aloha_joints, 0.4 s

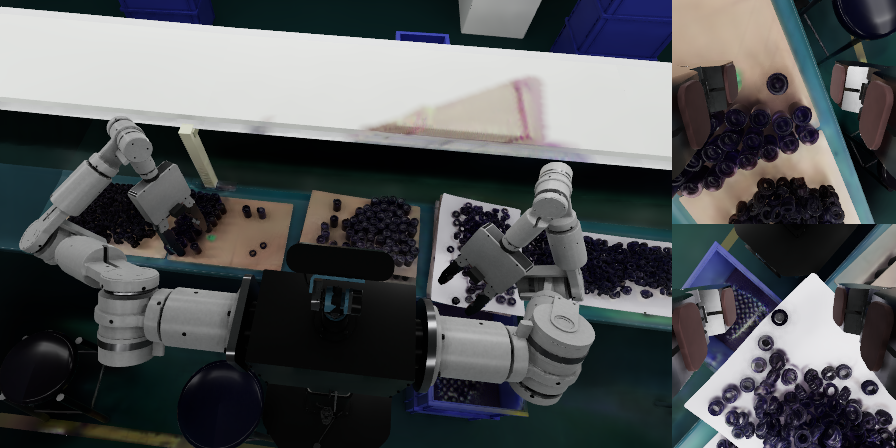R joints 150 -63 63 108 -94 136 -63, 243 -357 162, -13 17 -98, 77 64 1, 101. L joints -125 -34 120 -114 -82 112 69, 359 518 108, -18 -15 -97, -89 44 10, 101. Camera -184 -2 1309, 48 3 -88, 10 -99 2
[-2.187, -0.601, 2.101, -1.990, -1.435, 1.955, 1.213, 0.99, 2.618, -1.108, 1.094, 1.881, -1.642, 2.370, -1.105, 1.00]

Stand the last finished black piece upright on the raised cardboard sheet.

[-2.190, -0.596, 2.107, -1.990, -1.437, 1.950, 1.213, 0.98, 2.615, -1.094, 1.105, 1.878, -1.637, 2.375, -1.121, 0.99]
